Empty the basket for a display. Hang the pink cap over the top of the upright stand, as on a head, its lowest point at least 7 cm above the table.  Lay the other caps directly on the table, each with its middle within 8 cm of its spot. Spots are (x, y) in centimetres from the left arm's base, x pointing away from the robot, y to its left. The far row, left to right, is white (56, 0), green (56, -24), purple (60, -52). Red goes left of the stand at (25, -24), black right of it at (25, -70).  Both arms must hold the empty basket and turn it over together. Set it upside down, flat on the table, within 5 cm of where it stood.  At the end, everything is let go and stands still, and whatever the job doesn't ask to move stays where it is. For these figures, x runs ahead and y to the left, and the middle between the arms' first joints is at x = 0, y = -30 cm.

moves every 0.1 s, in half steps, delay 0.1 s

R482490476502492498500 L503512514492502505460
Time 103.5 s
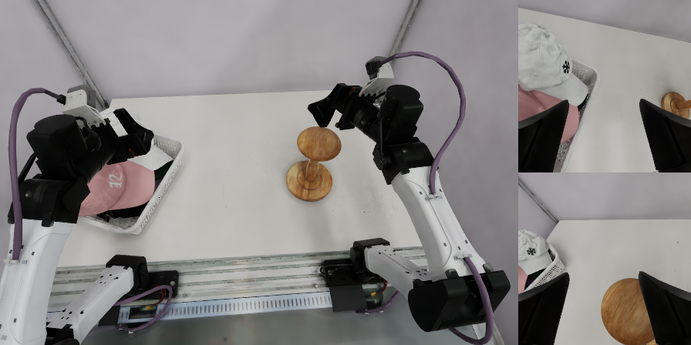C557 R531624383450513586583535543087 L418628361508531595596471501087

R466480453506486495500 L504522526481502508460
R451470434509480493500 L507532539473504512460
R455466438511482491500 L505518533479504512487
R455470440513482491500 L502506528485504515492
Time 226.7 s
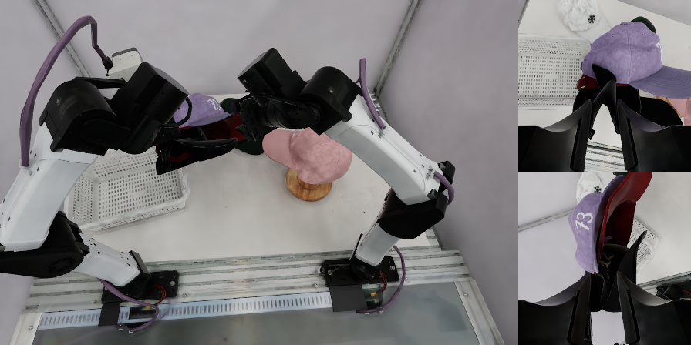C557 R479616363465567566538574445032 L441613353482553583594485530030

R501498492504496496500 L502512498504494498490
R501500492504496496500 L500510500504494500490
R501500490504496496500 L498510500506494501490
R501500488504494496500 L498512498506496503490
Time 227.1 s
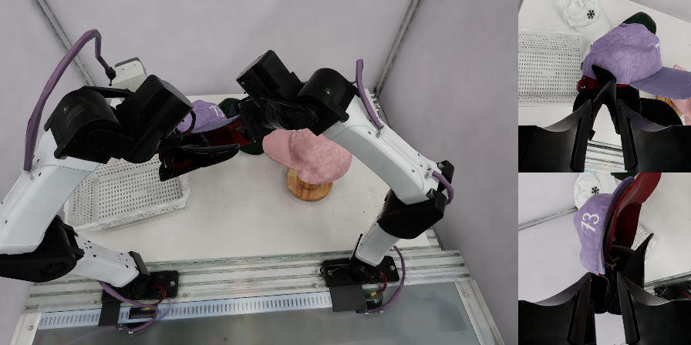C557 R479617363465567566540574445032 L442616352482554582594484531030

R501498488504494496500 L496512496504496502490
R501498486506494497500 L496510496506496503490
R503494486506494497500 L498508500506494503490
R503492486506496499500 L496506502504494502490
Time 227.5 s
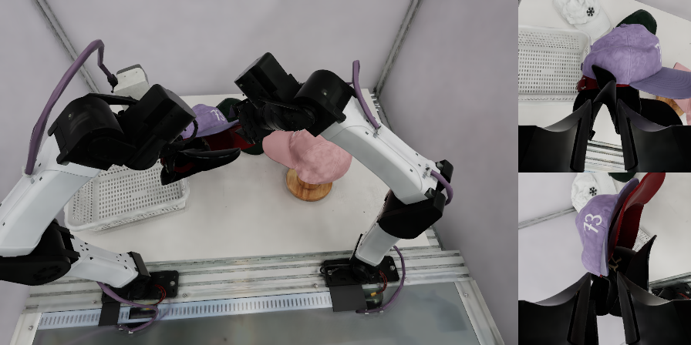C557 R479619363466568565542573446032 L442618350482553583594483531030

R505484488506496499500 L496500504504494502490
R505484488506498501500 L494498505504496504490
R507484489506498501500 L494500505504496504490
R507484489506498501500 L494500505503496506490
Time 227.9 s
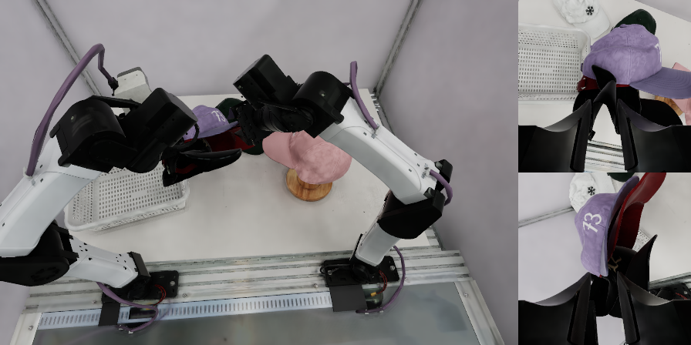C557 R478620363466568565542573446032 L442619350482553583593482531030

R507484489506498501500 L494500503503496506490
R507484489506498501500 L492498503503496506490
R507484489 L492498503503496506490
R507484489 L492500503503496506490
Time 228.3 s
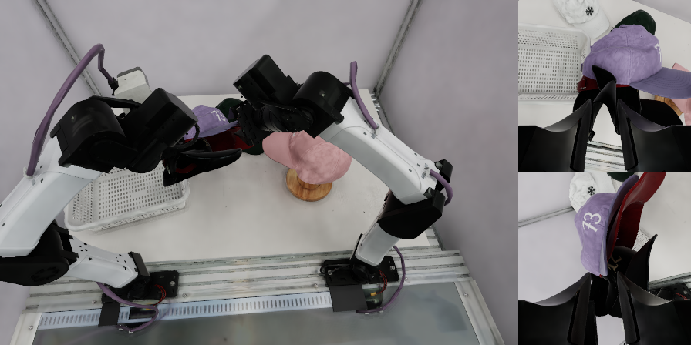C557 R478620362466568565542573446032 L442619350482553583593482532030

R507486491 L492500503501496506490
R508488495 L494500503501496506490
R508488495 L494500503501498506490
R508488495 L494500503501498506490
R508488495 L494500503501498506490
R508488495 L494500503501498506490
R508488495 L494500503501498506490
R508490497 L494500503501498506490
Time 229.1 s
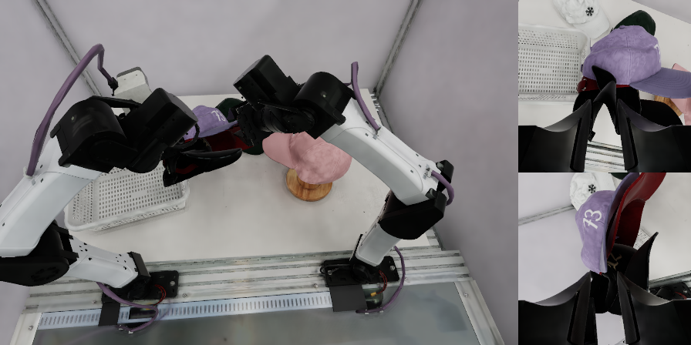C557 R478619361465567565543573447032 L442618350482553583593482532030

R506492499 L494500503501498506490
R504498500 L496500502
hold
hold
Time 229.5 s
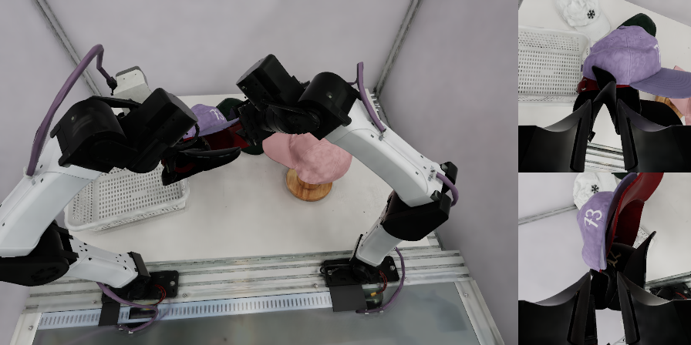C557 R479617361465566566542575448032 L442618351481551584593482532030

L498504500
L498504500
L498504500
L498504500
R494514522492492499500 L498504500
R490524541486486501500 L500504500
R482530549484486501500 L500504500
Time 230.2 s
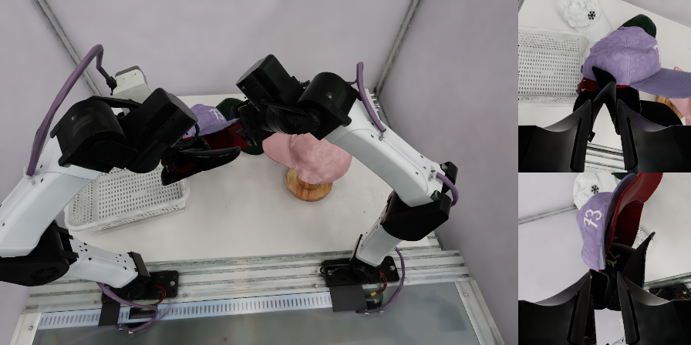C557 R479617361465566566543574449032 L442618351481551584593482532030

R472534548488488503500 L500504500
R457524532492488503500 L500504500
R454510526495488508500 L500504500
R461508533494490503500 L500504500
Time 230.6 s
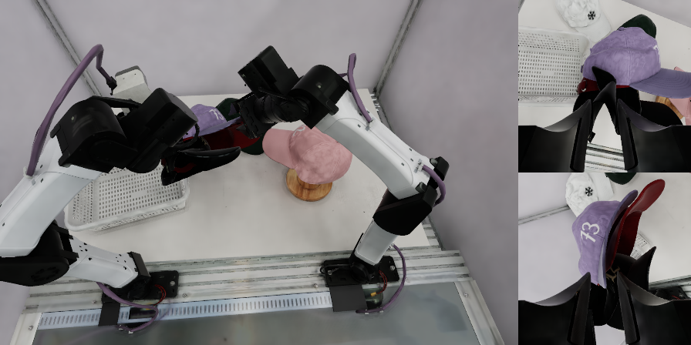C557 R478622368464570562546571447032 L442618351480551584593482532030

R465504535494490503500 L500504500
R473500532494490503500 L500504500
R484506523492488499500 L500504498
R489510515490488497500 L500504500
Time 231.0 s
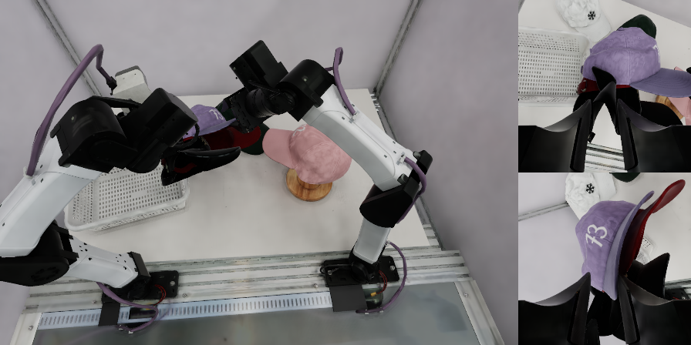C557 R474624373463571560548570448032 L442618351480551584593482532030

R491512515488486495500 L500504500
R493520513487486493500 L500504500
R495522510487488493500 L500504498
R498520504488490495500 L500504500
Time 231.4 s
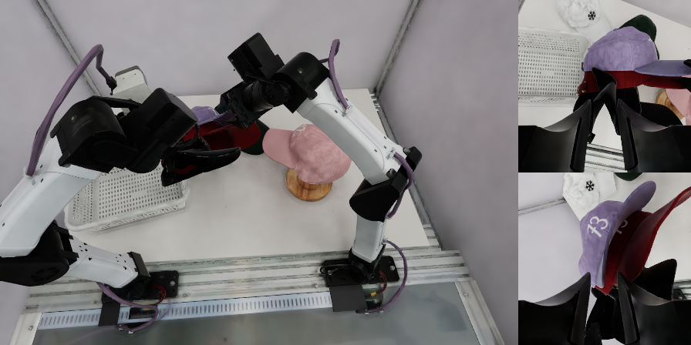C557 R472624376462573557553568449032 L442618351480551584593482533030

R500516500490494497500 L500506500
R500510500492496499500 L500504500
R498510504492496501500 L502504498
R498508504492498501467 L500508496
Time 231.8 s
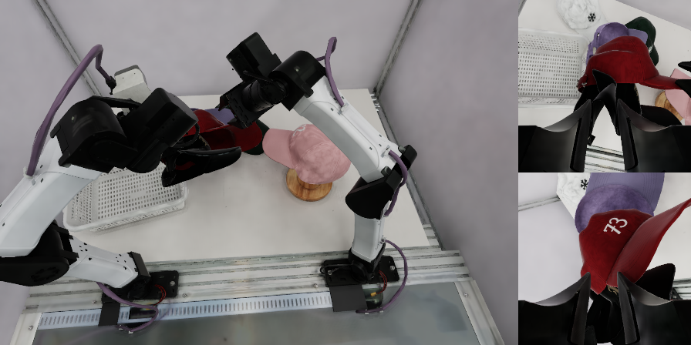C557 R472625376462574556555566449032 L442617351480550584593482533030

R498508504492498501467 L500510496494502503490
R498508504492498501479 L500510496494502503490
R498508504492498501500 L501510494494502503490
R500506504492498501500 L501510494494502503490
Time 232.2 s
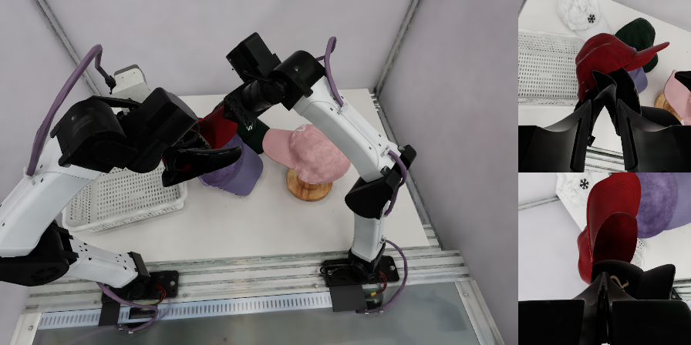C557 R472626376462574555555566449000 L441617352479549585592481533030

R500506504494498503500 L501512492494504503490
R500506504494498503500 L503514492492504501490
R500508504494498503500 L505516492490504501490
R498506504494498503500 L505516490490504503490
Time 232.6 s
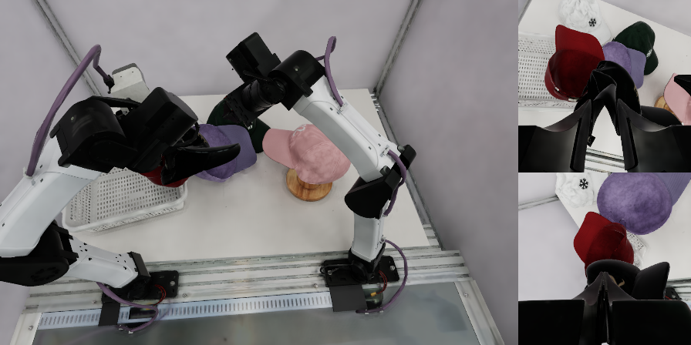C557 R472626376462574555556566449000 L441616352479548585592481534030

R498506504494498503500 L505516490490504503490
R498502504494498503500 L505516490490506503490
R498502504494498503500 L505516490490504503490
R498502504494498503500 L505516490490504503490
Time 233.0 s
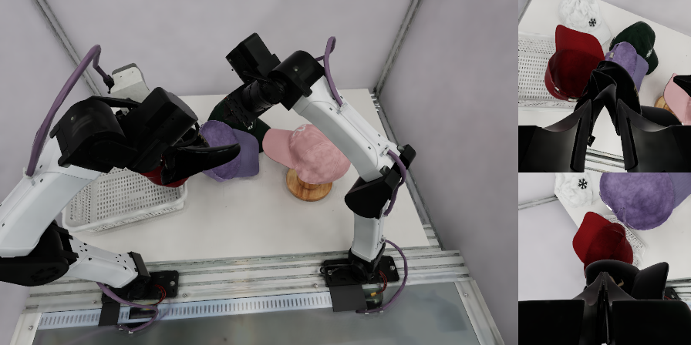C557 R472626376462575555556565449000 L441616352479548585592481534030

R498502504494500503500 L505516490490504503490
R498502504494500503500 L505516490490504503490
R500504504494500503500 L505516490490504503490
R498506502 L505516492490504503490
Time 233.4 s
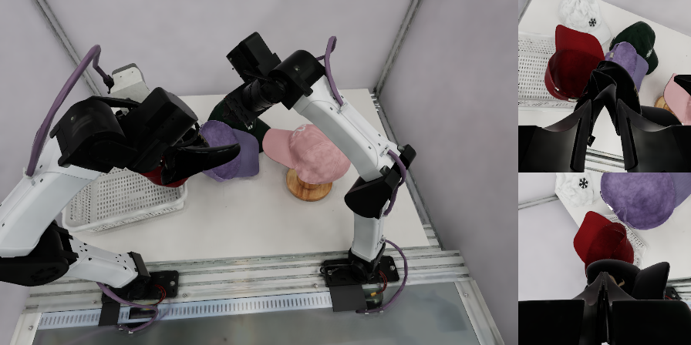C557 R472626376462575554555566449000 L441616352479548585592481534030

R500506502 L505516492490504503490
R500506502 L503514492490504503490
R498506502 L503514492492504503490
R500506502 L503514492492504503490
R500506502 L503514492490504503490
R500506502 L503514492492504503490
R500506502 L503514494492504503490
R500506502 L503514494492504503490
R500506502 L503514494492504503490
R500506502 L503514494492504503490
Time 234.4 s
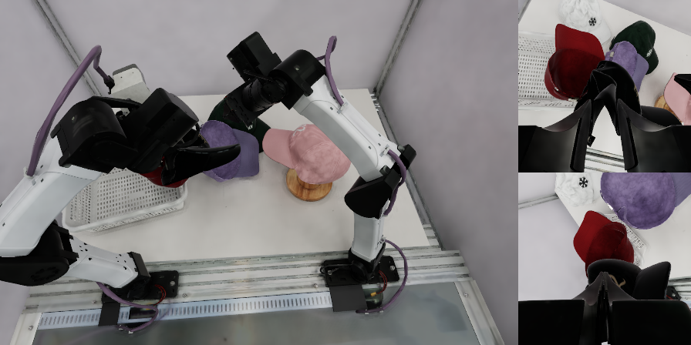C557 R472626376461575554555566449000 L441617352479548585592481534030

R500506502 L503514494492504503490
R498506502 L503514494492504503490
R498506500 L503514494492504503490
R498506502 L503512494492504501490
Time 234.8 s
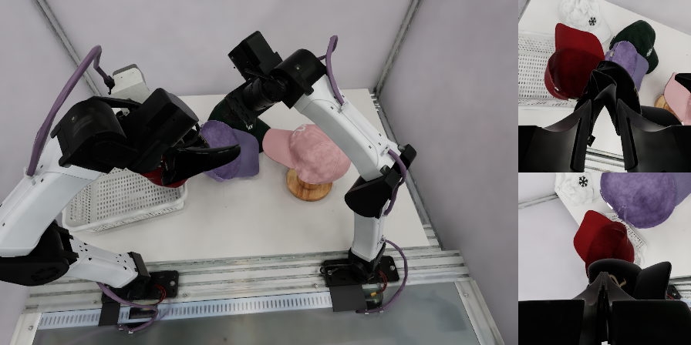C557 R472626376461575553555566448000 L441617351479549585592481533030

R498506502 L503510494494504503490
R498506502 L500508496496502504490
R498506502 L500506496
R498506502 L498506498
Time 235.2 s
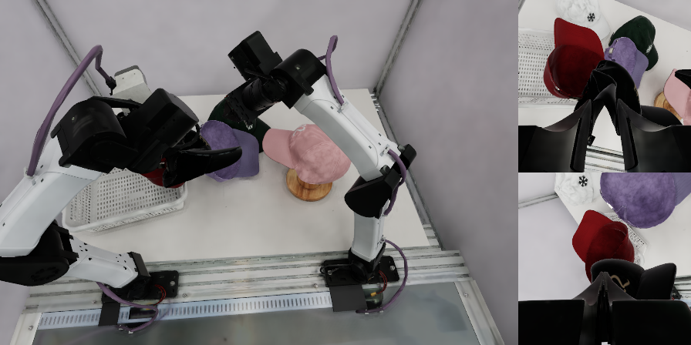C557 R472626376461575553555566448000 L442617351480550584593481533030

R498504502 L498506498
L496506498
L496506498
L496506498
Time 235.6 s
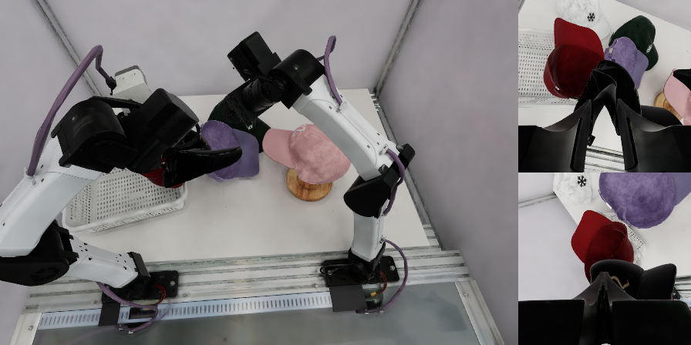C557 R471627376461576553555565448000 L442617351480550584593481533030

L496506498
R502490496506486499540 L496506498
R505482490512472497540 L496506498
R507472487520458496538 L496506498
R507464485526450498507 L496506498
